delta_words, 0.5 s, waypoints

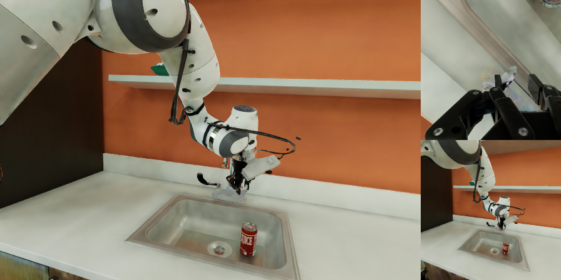R 144 312 764, 12 91 39, -83 31 -46, 39. Camera 516, 1 16 99, 100 -5 0

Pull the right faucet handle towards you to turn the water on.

R left 4 up 2 near 4 cw 1 tipleft 1 close 1
